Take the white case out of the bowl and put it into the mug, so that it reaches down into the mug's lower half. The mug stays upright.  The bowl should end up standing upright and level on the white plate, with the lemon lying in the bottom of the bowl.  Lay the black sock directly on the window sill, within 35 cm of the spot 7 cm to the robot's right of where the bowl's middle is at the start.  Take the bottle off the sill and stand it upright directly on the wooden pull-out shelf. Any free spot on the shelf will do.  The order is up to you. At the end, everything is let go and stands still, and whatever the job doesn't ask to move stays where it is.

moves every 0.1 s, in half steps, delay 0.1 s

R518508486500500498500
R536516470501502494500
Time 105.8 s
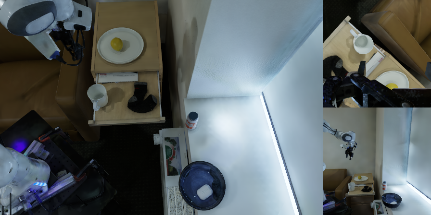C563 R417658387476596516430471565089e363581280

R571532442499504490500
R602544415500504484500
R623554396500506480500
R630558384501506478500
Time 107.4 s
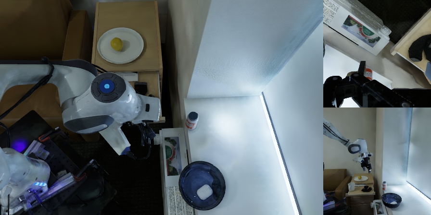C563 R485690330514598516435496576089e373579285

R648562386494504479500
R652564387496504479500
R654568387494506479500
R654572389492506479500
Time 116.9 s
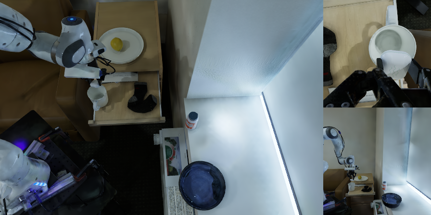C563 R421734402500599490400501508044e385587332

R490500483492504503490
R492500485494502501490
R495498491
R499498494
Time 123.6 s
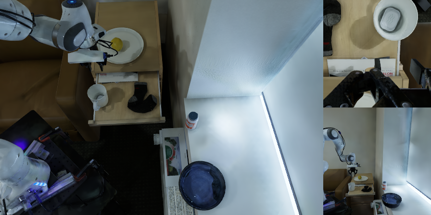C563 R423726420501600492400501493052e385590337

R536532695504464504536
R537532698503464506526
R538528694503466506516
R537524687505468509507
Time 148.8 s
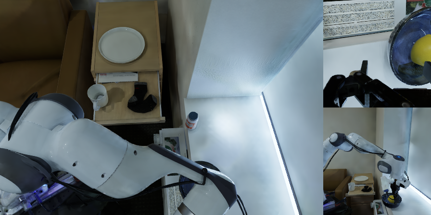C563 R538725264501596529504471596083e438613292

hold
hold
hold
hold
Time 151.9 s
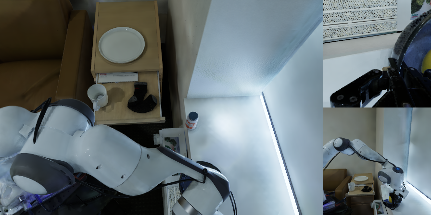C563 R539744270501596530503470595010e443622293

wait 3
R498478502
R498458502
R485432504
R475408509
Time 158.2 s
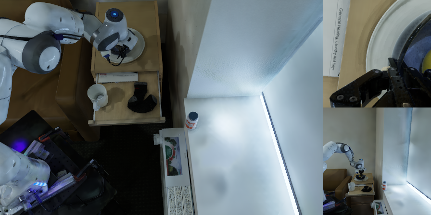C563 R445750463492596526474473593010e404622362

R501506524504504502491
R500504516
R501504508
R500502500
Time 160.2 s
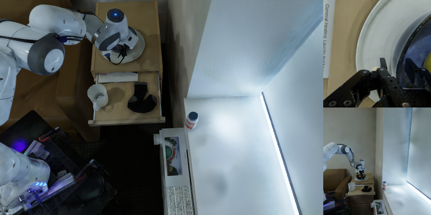C563 R445751467492596528476471593035e405625363

R499476488
R504458484
R507432479
R507412471
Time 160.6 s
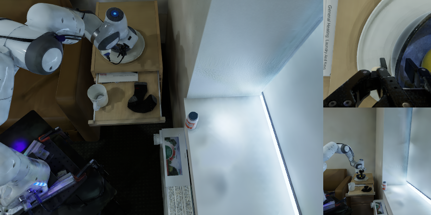C563 R445748466493596529475470592035e404622361

R511404457496484498500
R514400445493468495500
R536422418491450491500
R556446396489438487500
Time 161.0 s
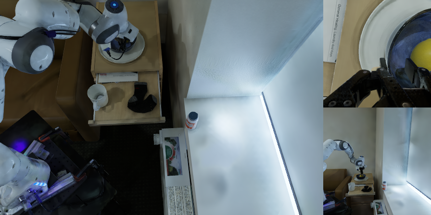C563 R447734462491595528467470590035e404613356

R573480378488430484500
R580504370488426484500
R579518374488424484526
R577520378488424484526
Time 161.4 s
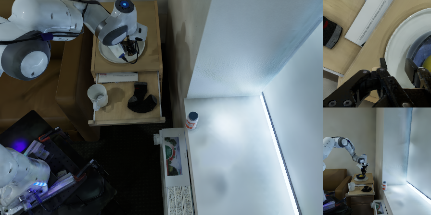C563 R458730445489597521437477574036e407607348

R576518384490424483523
R576516386490422483513
R576518386490422483500
R578522386490422485500
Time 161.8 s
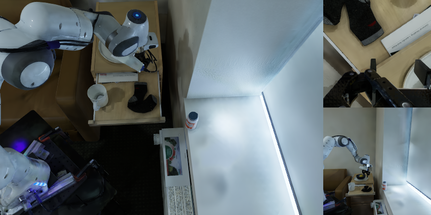C563 R469733427490599512412485546061e412605342

R573536394490426485500
R570548401490428485500
R560558420492434485500
R553566442494440485500
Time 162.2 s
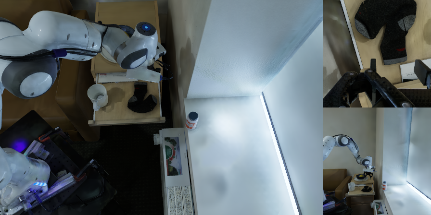C563 R479738410493600505401492511061e416605338

R544570465495450487500
R539570480495456487500
R535560494497466490500
R532550500499474490500
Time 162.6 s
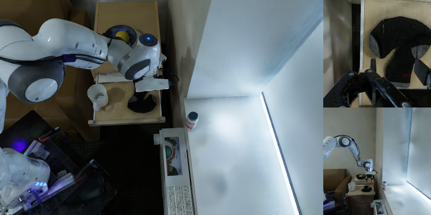C563 R483746401496600500401496487061e419607337

R530534505501484492500
R527522509501490492500
R525514513501494492500
R523512513501496492500
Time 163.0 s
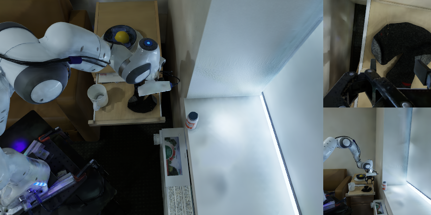C563 R484750400497600499402497479061e421609337

R523512513501498494500
R521512512501498494500
R519512512
R517510512
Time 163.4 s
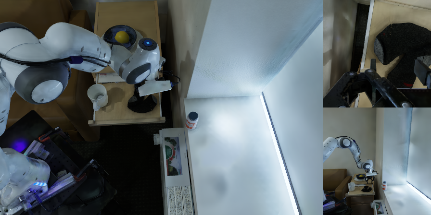C563 R485750400499600500403499477061e421609337

R513508510
R507504507
R504500502
hold
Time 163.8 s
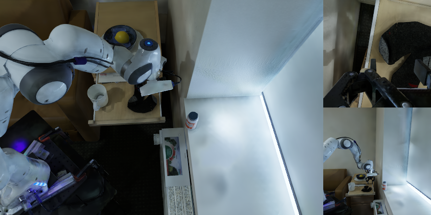C563 R487751402500600500403500477061e422611338

R498496500
R496496498
R496498498
R496498496
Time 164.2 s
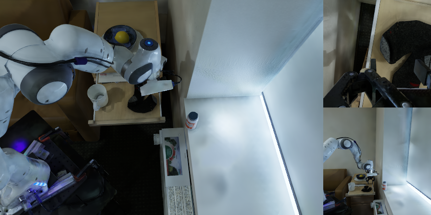C563 R487751402500600500402500478061e422612338

R496498496
R496498496
R496498496
R496498496
R496498496
R496498496
R496498496
R496498496
R496498498
R498496498
R498496498
R498496498
R506520501500494500500
R512544501500488500500
R516570504500486500500
R519594506500486500500
R523598513502490498500
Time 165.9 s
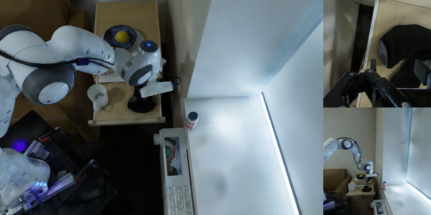C563 R487755400499600498403499475061e423613339

R524596519504492498500
R524580519504494496500
R526566519504494496500
R524546519504496496500
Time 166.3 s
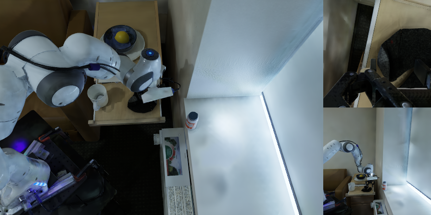C563 R486766400498600498404498473061e427620341

R524530517504496496500
R524522515504496496500
R522518515504496496500
R520518514502496496500
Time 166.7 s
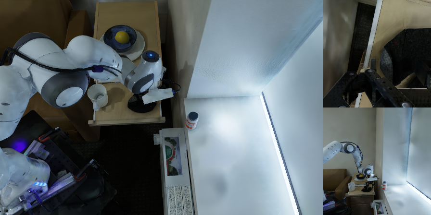C563 R487768401498600498404498473061e428622342

R519518512502496496500
R515518512502496498460
R511516507502498498460
R507510505500498498460
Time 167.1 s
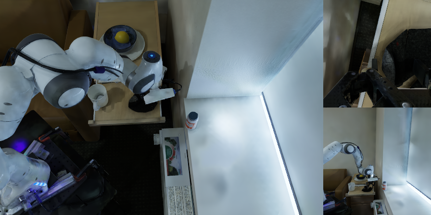C563 R489770402499600499404499471053e429624342

R502506502500500500460
R494508499500500500463
R492506499500500500465
R492504499500500500465
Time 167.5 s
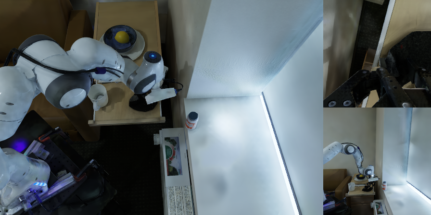C563 R490770402500600500404500471035e429625343

R492504499500500502465
R492504497
R492504497
R492504497
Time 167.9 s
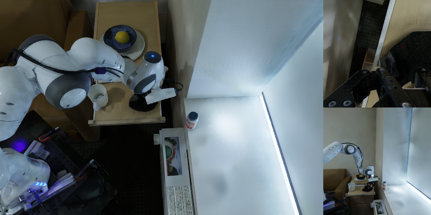C563 R490770402500600500404500471035e429625342

R492504497
R492504497
R492504497
R492504497
R492504497
R492504497
R492504497
R492504497
R492504497
R492480497
R492456497
R492412497
R492370497
R489334495
R479316490
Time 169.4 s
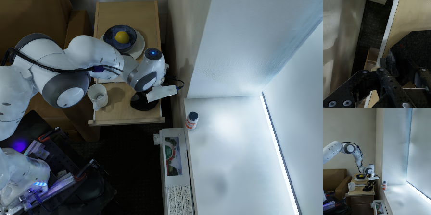C563 R493763404502600500404502470035e428621341

R472312479
R467316468
R466332444499508506490
R467344422499512506490
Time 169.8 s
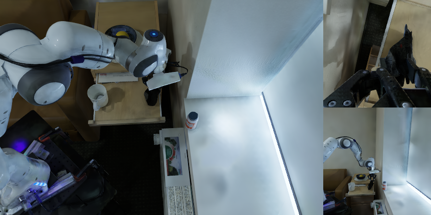C563 R494740404503600500404502470035e421609336

R471372388499536506490
R472394364501556506490
R474422342501574506490
R471444334501582506490
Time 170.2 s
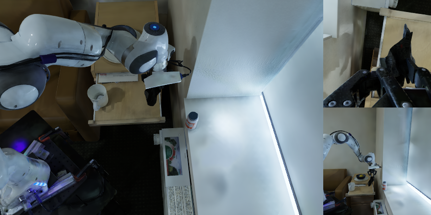C563 R496724392502600500401502486035e415598328

R469458333502584504490
R471464338502586502490
R472466344504586500490
R473466348504586500490
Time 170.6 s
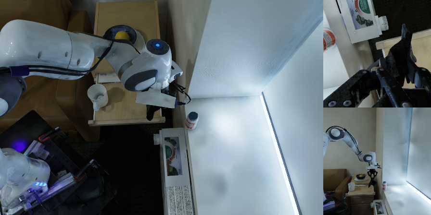C563 R497721368501600498403501525035e409591319

R473466348504588500490
R475466350506588501490
R477466352506588499490
R477468354506588499490
